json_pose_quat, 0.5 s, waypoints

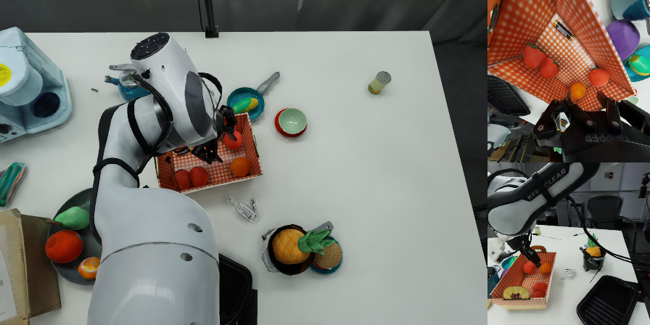R 698 17 98, -19 -27 -94, 80 -60 1, 66. Camera 450 0 782, 29 -3 -96, -11 -99 0
{"arm": {"position": [0.698, 0.017, 0.098], "rotation": [0.079, 0.882, 0.441, -0.146], "gripper": 0.066}}

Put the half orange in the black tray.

{"arm": {"position": [0.673, -0.003, 0.031], "rotation": [0.079, 0.885, 0.440, -0.127]}}
